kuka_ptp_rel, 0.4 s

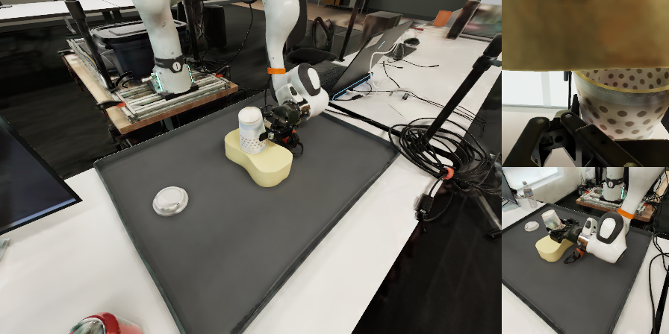R joints 55 66 -39 -95 -44 96 139, 570 -47 127, -1 -100 6, 100 -1 -4, 75. Camera 923 -371 473, -51 47 -72, 67 74 1

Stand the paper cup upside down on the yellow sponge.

PTP_REL {A1 0.03, A2 0.11, A3 0.05, A4 0.06, A5 0.09, A6 0.17, A7 0.11}
GRIP(74.7)
